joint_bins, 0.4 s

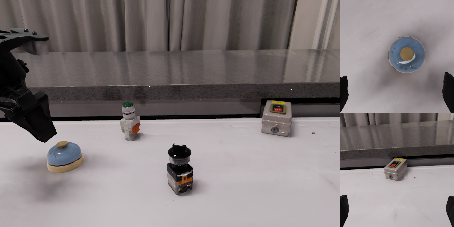R joints 0 -2 2 3 14 3, 177 -275 171, 98 4 -17, 2 -100 -9, 100. L joints -7 97 -56 -18 36 47, 347 233 96, 33 -16 -93, -61 -79 -7, 100. Camera 3 -4 250, 92 2 -38, 1 -100 -2

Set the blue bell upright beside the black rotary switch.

128 128 128 128 128 128 255 127 146 112 125 136 139 255
